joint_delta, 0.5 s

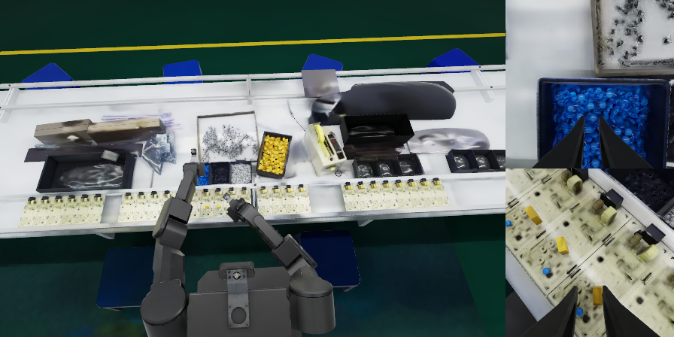R joints -21 6 41 -90 -19 6 65, 425 43 88, 41 44 -80, 73 -69 -1, 25. L joints 51 -12 -39 37 36 13 -59, 647 222 60, 37 4 -93, 0 -100 -4, 15. Camera 37 -40 1329, 43 -2 -90, -6 -100 0

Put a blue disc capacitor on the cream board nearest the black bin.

R466513432502458478529501 L500501500500500500500499
